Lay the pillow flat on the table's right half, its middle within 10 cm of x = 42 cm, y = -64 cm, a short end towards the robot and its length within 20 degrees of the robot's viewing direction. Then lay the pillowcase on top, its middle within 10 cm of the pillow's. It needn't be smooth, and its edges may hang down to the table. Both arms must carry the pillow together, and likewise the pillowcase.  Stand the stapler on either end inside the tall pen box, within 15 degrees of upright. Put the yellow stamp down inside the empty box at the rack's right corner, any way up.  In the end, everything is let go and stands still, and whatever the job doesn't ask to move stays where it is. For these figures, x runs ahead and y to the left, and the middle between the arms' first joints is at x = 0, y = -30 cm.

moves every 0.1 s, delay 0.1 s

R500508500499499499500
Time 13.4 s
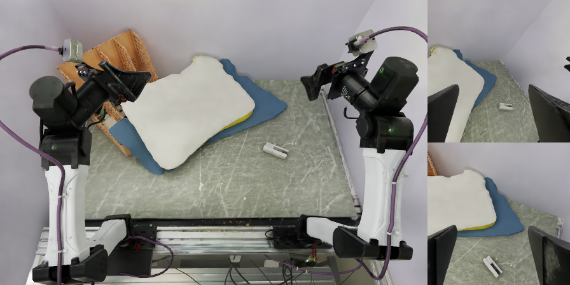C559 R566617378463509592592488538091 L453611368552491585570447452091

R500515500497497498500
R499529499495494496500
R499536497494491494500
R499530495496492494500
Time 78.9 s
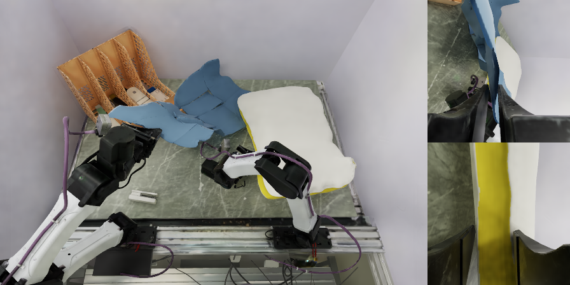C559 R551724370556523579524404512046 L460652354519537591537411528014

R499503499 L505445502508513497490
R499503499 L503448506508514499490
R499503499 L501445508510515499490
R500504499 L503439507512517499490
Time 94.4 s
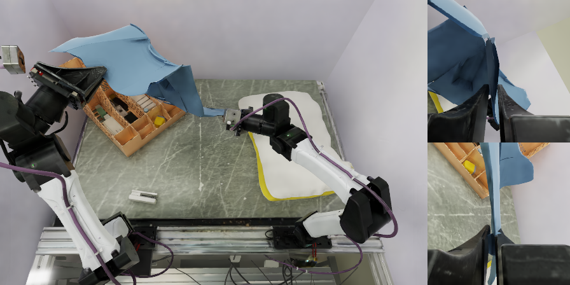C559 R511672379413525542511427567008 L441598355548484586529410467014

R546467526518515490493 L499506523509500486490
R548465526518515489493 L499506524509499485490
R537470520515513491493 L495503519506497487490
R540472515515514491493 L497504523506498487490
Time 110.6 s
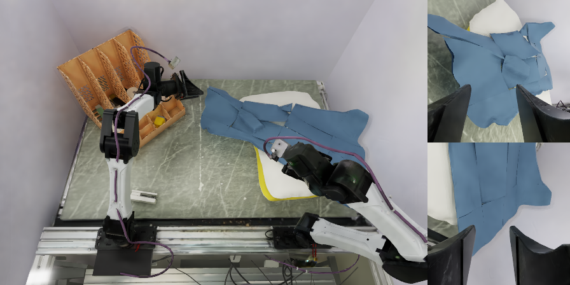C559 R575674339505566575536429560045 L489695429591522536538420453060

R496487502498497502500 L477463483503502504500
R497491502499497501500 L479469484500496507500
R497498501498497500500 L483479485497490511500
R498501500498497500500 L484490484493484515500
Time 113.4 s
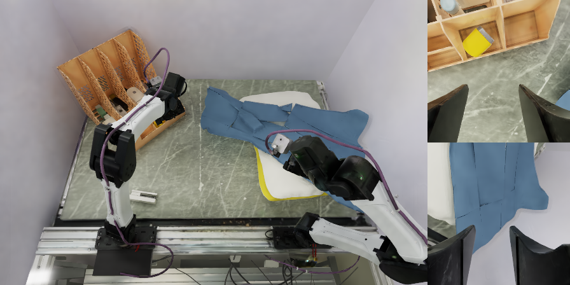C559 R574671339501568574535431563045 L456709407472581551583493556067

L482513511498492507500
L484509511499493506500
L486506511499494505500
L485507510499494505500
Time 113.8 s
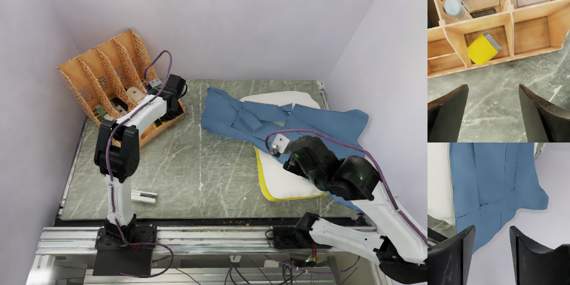C559 R574671339501568574535431563045 L454713409467581549580496559067

L485510509498494505500
L484511508498494506500
L485510509498494506500
L486507508499495505500
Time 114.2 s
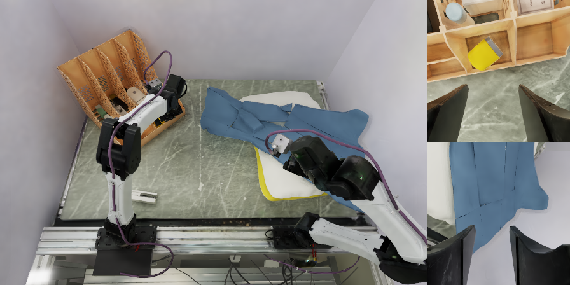C559 R574671339501568574535431563045 L452715410465581548579499561067

L488505507499495504500
L488503505499496504500
L489502504499496504500
L489502504499496504500
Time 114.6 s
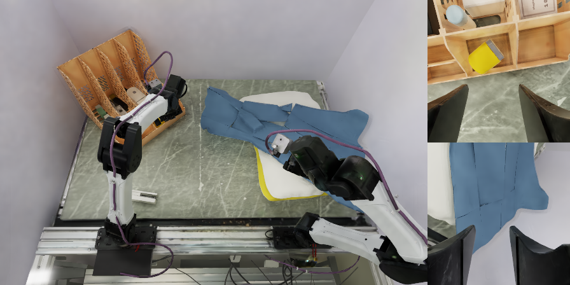C559 R574671339501568574535431563045 L452716411464580547578499562067

L489503504499496504500
L490503503498497503500
L492503499498498503500
L496502497
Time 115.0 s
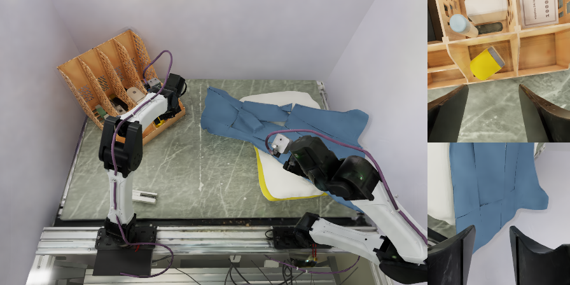C559 R574671339501568574535431563045 L450716413460579546576501564067

L499501497
L501500498
L502500499
L502500499
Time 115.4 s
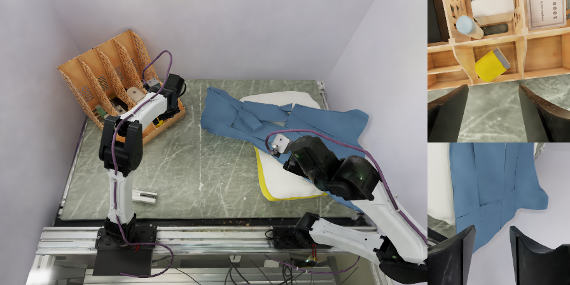C559 R574671339501568574535431563045 L449716412459579545576502565067

L503500500
L502500500
L502500500
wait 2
L501500501500497499500
L499501501500494498500
L498501502500487497500
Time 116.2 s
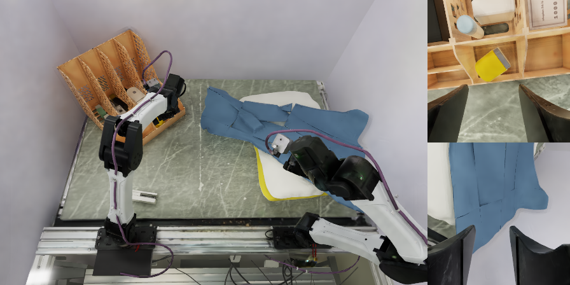C559 R574671339502568574535431563045 L449716412459579545575502566067

L496503502499482496500
L494505501499477496492
L492506498498474495492
L490507495497472495489
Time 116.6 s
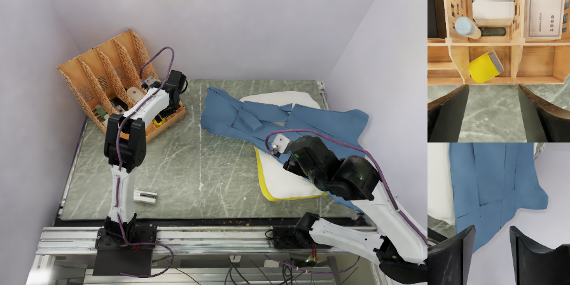C559 R574671339502568574535431563045 L450716415456581539563497578060

L488506494497470495494
L486506493496472496493
L486506490496475497500
L486510490495482499500
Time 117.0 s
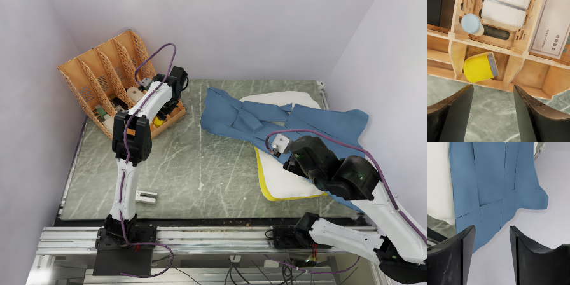C559 R574671339502568574535431563045 L449717417453584528541493591052

L486512490495488500500
L487515494496493501500
L488515496496496501500
L490513497497497501500
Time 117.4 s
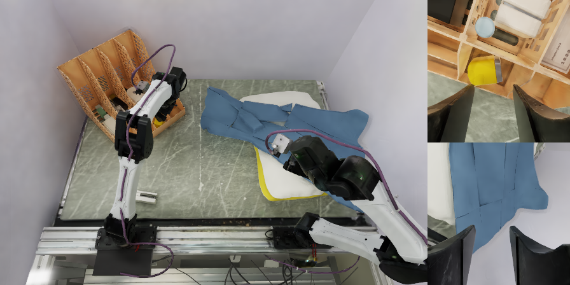C559 R574671339502568574535431563045 L447719416451584522533494594052

L492511497497498501509
L493509497497499501509
L494508497498499501507
L495508498
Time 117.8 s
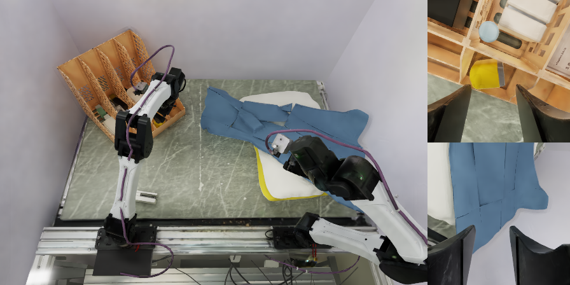C559 R574671339502568574535431563045 L446720415451584521532496595060

L495508498
L495508498
L497509498
L499510498
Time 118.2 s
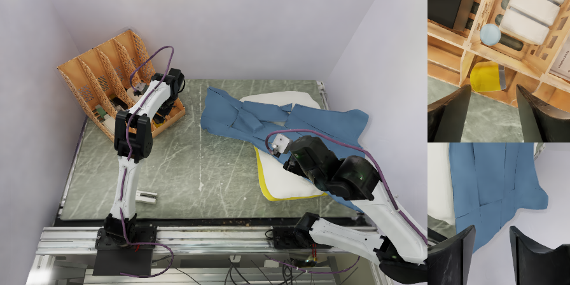C559 R574671339502568574535431563045 L445721415450584520532496595060

L500509498
L501509498
L502509499
L502509499
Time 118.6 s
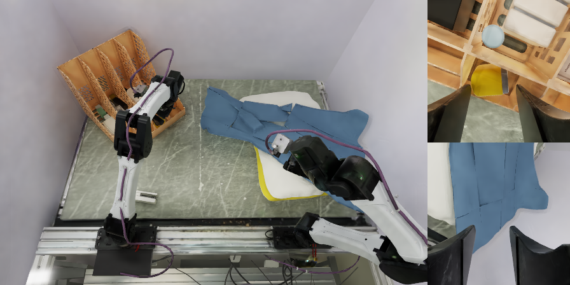C559 R574671339502568574535431563045 L445724414450584519531497595060

L502507500
L503504500
L503502501
L503501501
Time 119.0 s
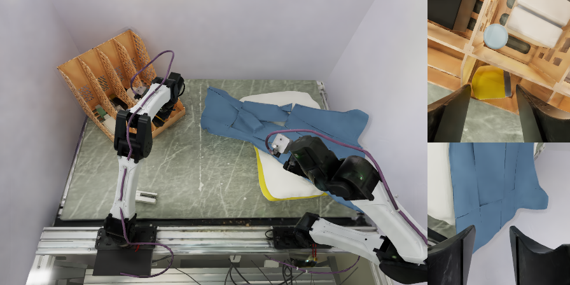C559 R574671339502568574535431563045 L445725414450584519531497595060

L503501501
L503501501
L503501501
L503501501
L503501501
L502501501
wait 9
L501499501500500500492
L501499501500500500492
L501499501500500500494
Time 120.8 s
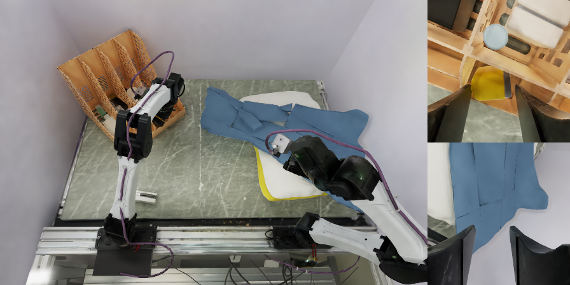C559 R574671339502568574535431563045 L445726415450584520531496595052

L500499498
L499500497
L499499497
L498501498
L497502499
L496504500
L496504501
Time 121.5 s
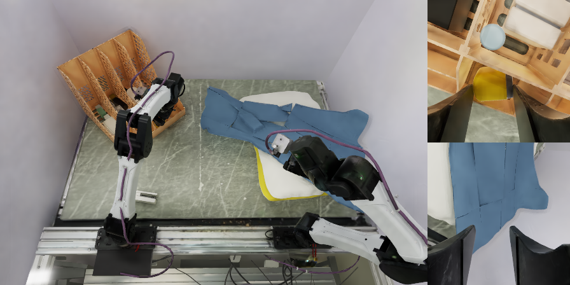C559 R574671339502568574535431563045 L445727415450584520531496595052

L497502502
L498501502
L498501502
L498502502
L498501502
L498501502
L498501502
L499500502
L500500502
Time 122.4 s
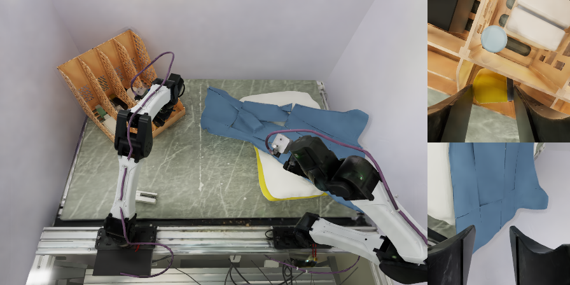C559 R574671339502568574536431563045 L444728415449584519531498595052

L500499502
L501499502
L501499502
L501499502
L501499502
L501499502
L501499502501500499485
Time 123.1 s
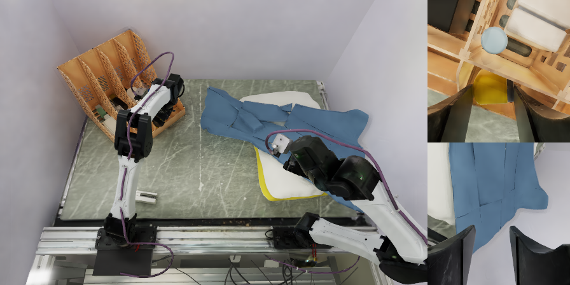C559 R574671339502568574536431563045 L444728415449584519531498595052

L501499502501500499485
L500498501500500499488
L500499501500500499488
L500498501501500499488
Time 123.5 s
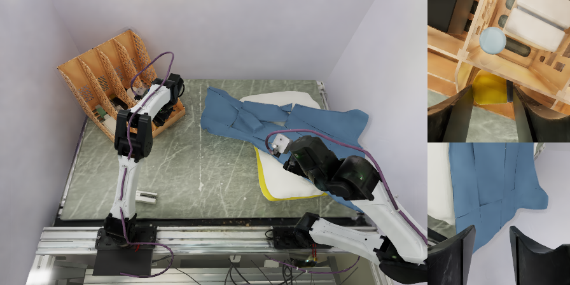C559 R574671339502568574536431563045 L444728415450584519532498595049

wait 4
L501491500
L501482500
L501474499
L501466499
L503460493502502500490
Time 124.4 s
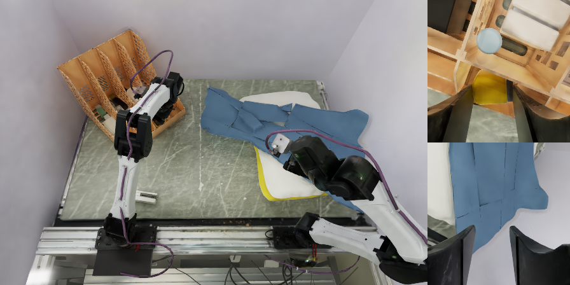C559 R574671339502568574536431563045 L445724416451585520532496595049

L505458488502504500490
L509454482504508500490
L513446478506512499490
L520452485506515500490
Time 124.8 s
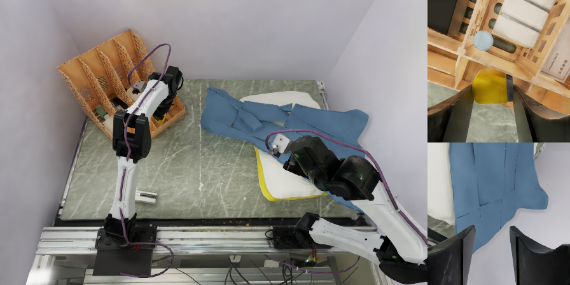C559 R574671339502568574536431563045 L445716416453584526534490593049

L528462498506516500490
L533479512505516500490
L533492517503515501490
L533495523503515501490
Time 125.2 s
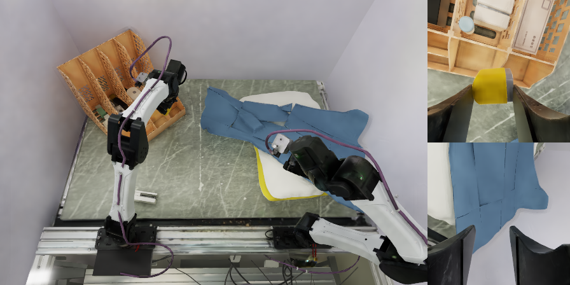C559 R574671339502568574536431563045 L454706420460582542545478586049

L532502524503515502490
L522512520500512502490
L512518515499510503490
L501522512497507503490
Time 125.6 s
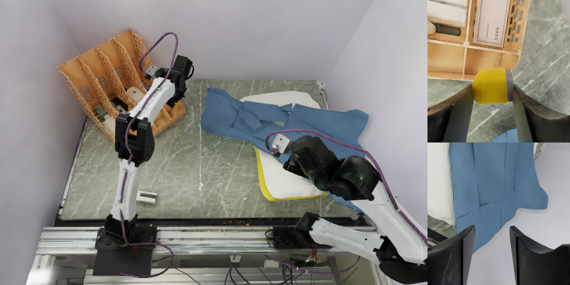C559 R574671339502568574535431563045 L461708429466580550553473580049

L495524509497505503490
L492525505497503503490
L490526502496502503490
L490524500496501503490
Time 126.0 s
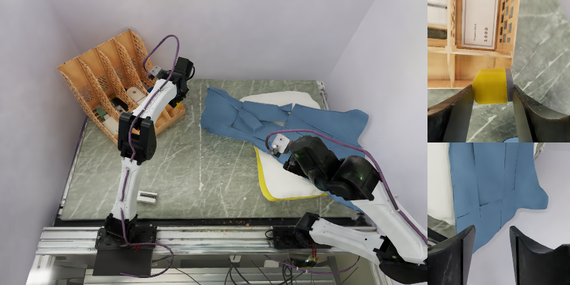C559 R574671339502568574535431563045 L462711432468579552557472577049

L490529500496500503490
L490534500497500502490
L490537501497499502490
L490537501496499502490
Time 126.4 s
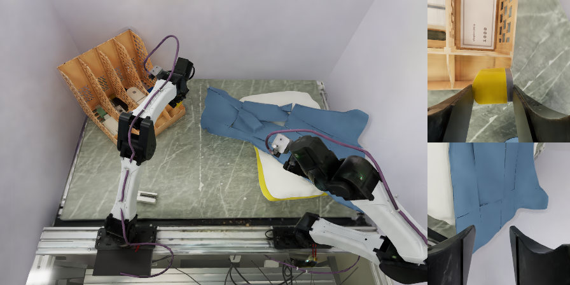C559 R574671339502568574535431563045 L462712432469579553558471576049

L489539501495499502490
L489542500494499503490
L489544499494498503490
L488546498493498503490
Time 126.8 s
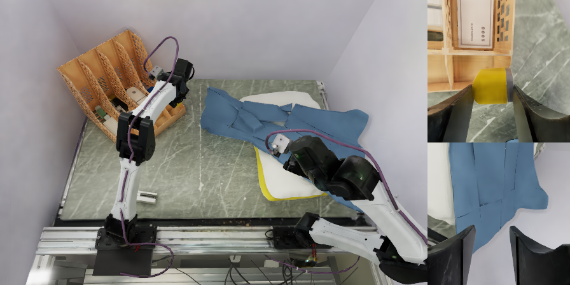C559 R574671339502568574535431563045 L462712434470578555558469575049

L488547496493498503490
L487546495492498504490
L487544493491498504490
L486542492491498504490
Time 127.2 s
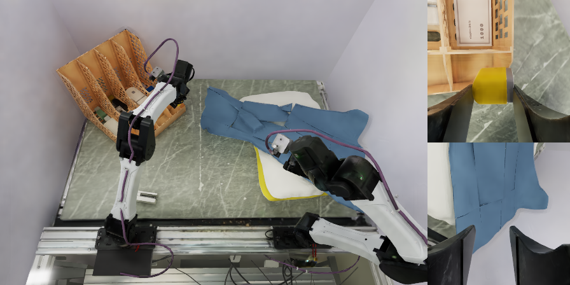C559 R574671339502568574535431563045 L463714435470577557558467575049

L486541491490498504490
L486541491490498504514
L486541491490498504507
L486540491490498504505
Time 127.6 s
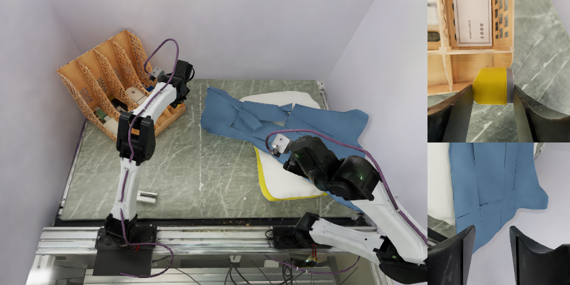C559 R574671339502568574535431563045 L462718436469577555557468576059

L491526488492499504500
L500511485493502503500
L504508483493503503500
L503508484493503503500
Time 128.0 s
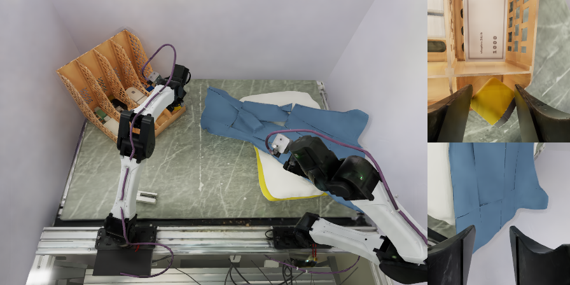C559 R574671339502568574535431563045 L458722437467578554555469578056

L501508484493502503500
L501508484493502503500
L501508484493502503500
L501507485493502502500
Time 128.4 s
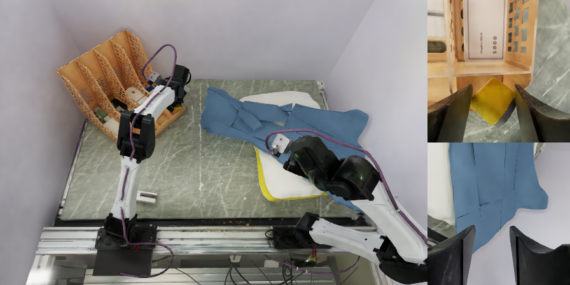C559 R574671339502568574536431563045 L458722437466577554555469578056

L501507485493502502500
L501507485493502502500
L501507485493502502500
L501507486493502502500
L501506486493502502500
L501507486493502502500
L501507486493502502500
L500506486493502501500
L500506486493502501500
L501506486493502501500
L500506487493502501500
L501506487493502501500
L501506487493502501500
L501506487493502501500
L501506487493502501500
L501506487493502501500
L501505490495502501500
L500503493496501501500
L500502496498501500500
L500501499499501500500
L500498500
L500496501500500499500
L500494501
L500491501
L499489501
L499486501
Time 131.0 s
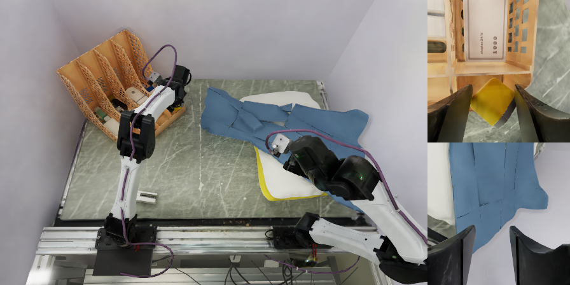C559 R574671339502568574536431563045 L458722437466577554555470578056

L499486501
L500486503
L500486505
L500486506503500499500
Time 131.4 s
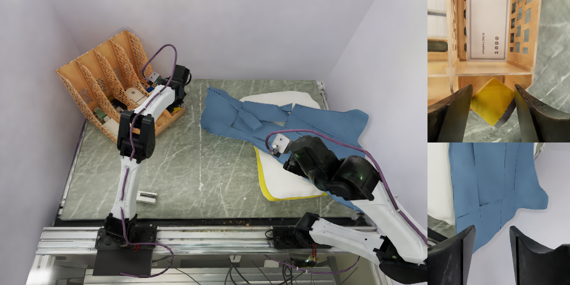C559 R574671339502568574536431563045 L458722435466578552555472579056

L501486507503500499500
L501486507503500499500
L501486508504500499500
L501488510505500498500
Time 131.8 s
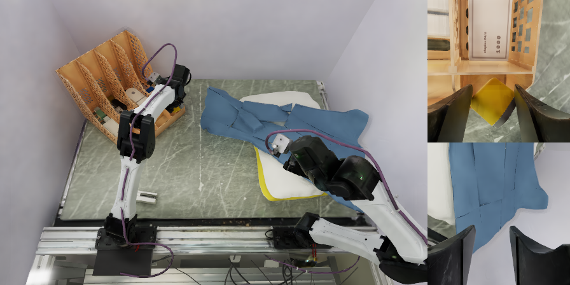C559 R574671339502568574536431563045 L458721434466580550556475579056

L501489512506500498500
L501489512506500498500
L501490511506500498500
L502491510506499498500
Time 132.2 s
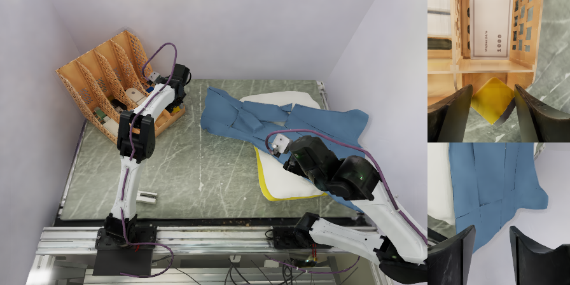C559 R574671339502568574536431563045 L458721434466580550557475579056

L502491510506499498500
L503491510505499498500
L502492509505499499500
L501492508505499499500
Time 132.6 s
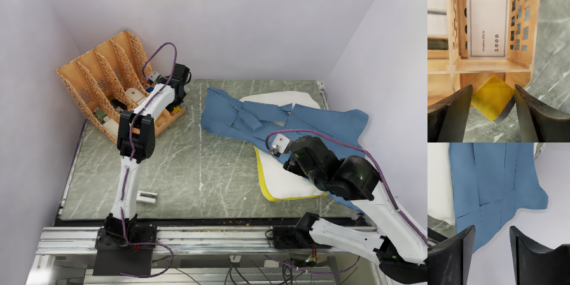C559 R574671339502568574536431563045 L458721434467579551557474578056

L500496505503499499500
L499497504
L500497504
L501497504
L500497504
L501497503
L500497503
L501498503
L500498503
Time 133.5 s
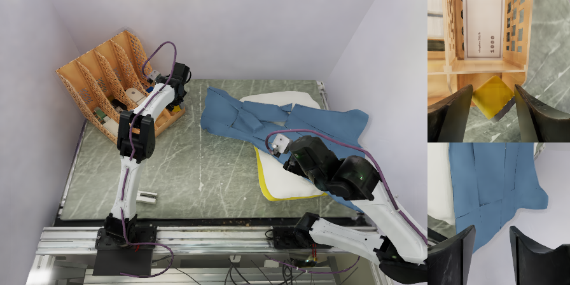C559 R574671339502568574536431563045 L458720435467579552557472578055

L500498503
L500498502
hold
hold
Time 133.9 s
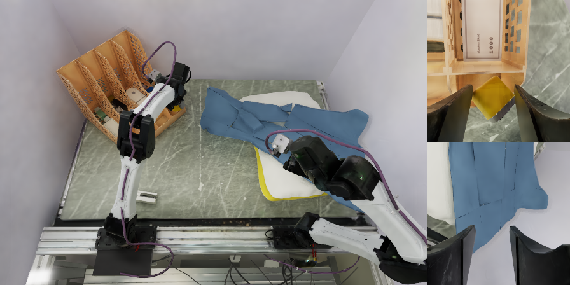C559 R574671339502568574536431563045 L459719436467578553556471577055

hold
L500495499
L499491498
L500487497
L499486493
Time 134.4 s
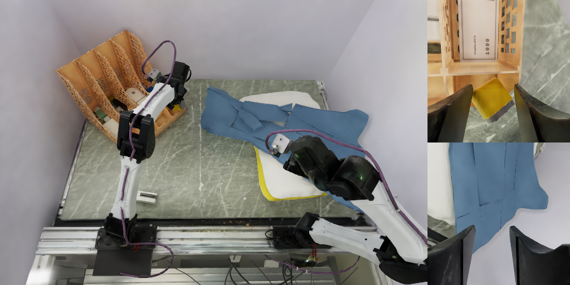C559 R574671339502568574536431563045 L459717438468577556556468577055

L502487487496501504500
L504488481493503506500
L507490474490505510500
L511491471488506512500
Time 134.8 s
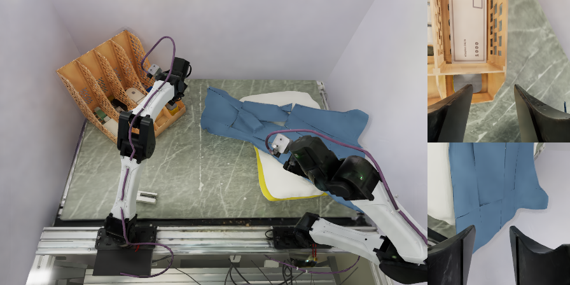C559 R574671339502568574536431563045 L461712439469575558556465575055

L508497471487506512500
L505504471486506514500
L500516471484506516500
L498523471482506517500
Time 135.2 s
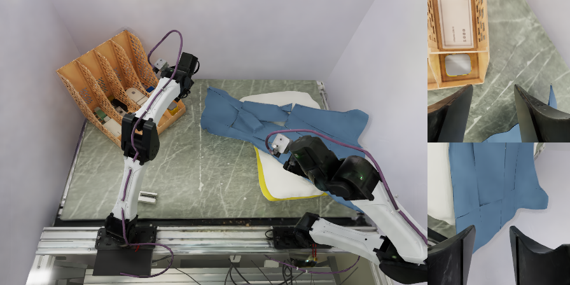C559 R574671339502568574536431563045 L467704437468573560561467572055

L497523473483506516500
L496520475485505514500
L495518475486505513500
L495515477486504513500
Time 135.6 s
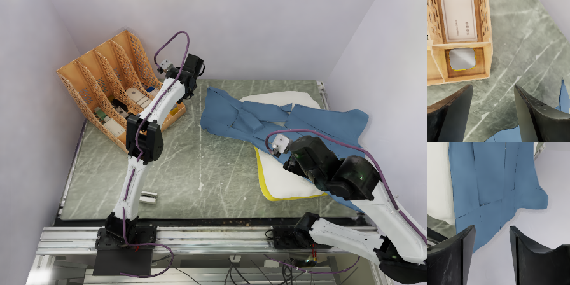C559 R574671339502568574536431563045 L469706434466574557565475572055

L496515478487505513500
L497515478487505513500
L495519476486504513500
L492518478487503511500
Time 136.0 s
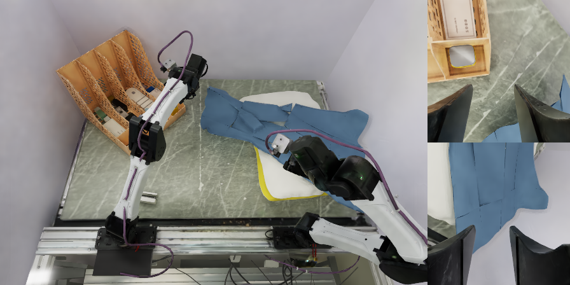C559 R574671339502568574536431563045 L471705433464574557568478570055

L490517481488502510500
L488517481488502510500
L488517482488502510500
L489516483489502509500
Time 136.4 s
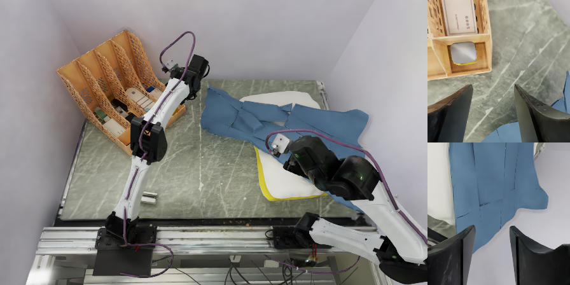C559 R574671339502568574536431563045 L471706433463574556569481570055

L491515484490502508500
L493512486492501506500
L495508489494501504500
L497507492496500503500
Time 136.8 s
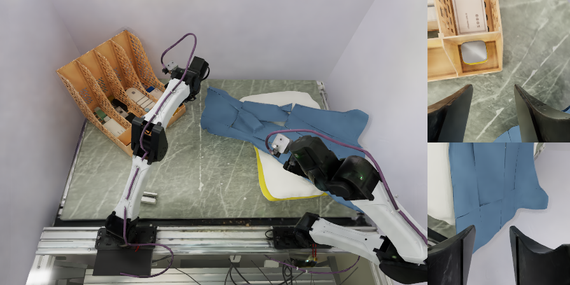C559 R574671339502568574536431563045 L469708430460575552570490570055

L499506495
L500505497
L501503499
hold
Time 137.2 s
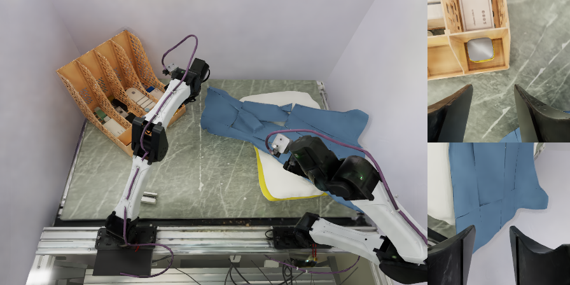C559 R574671339502568574536431563045 L468709428458576550571493570055

hold
L500499502
L500499502
L500499502
L500499502
L500499502
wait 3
L504493495
L507487488
L510477474
L511467460
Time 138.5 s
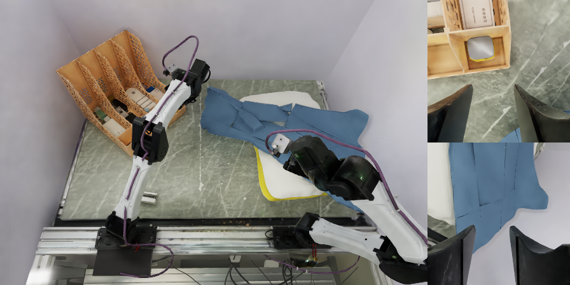C559 R574671339502568574536431563045 L470711427457576548571495570055

L503456452499497494509
L494446453500494488509
L486449460500491485507
L480463457496490484510
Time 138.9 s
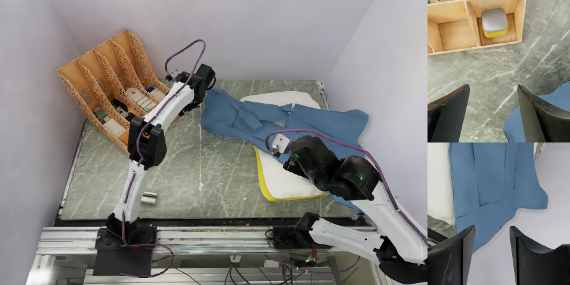C559 R574671339502568574536431563045 L471702414460579546570494571064

L478475455493490483509
L477483451490491483507
L485485462493493485500
L487482462494493484500
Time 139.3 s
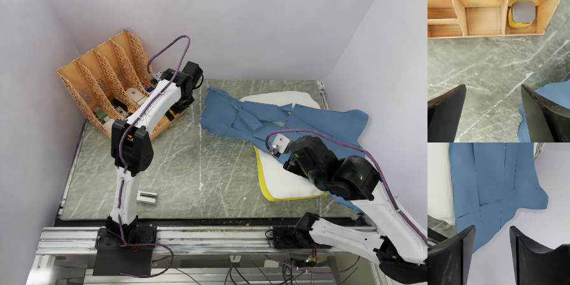C559 R574671339502568574536431563045 L463698403465586536562492578073

L487482460494493483500
L483484452491492482500
L479483449491491481500
L480484448491491481500
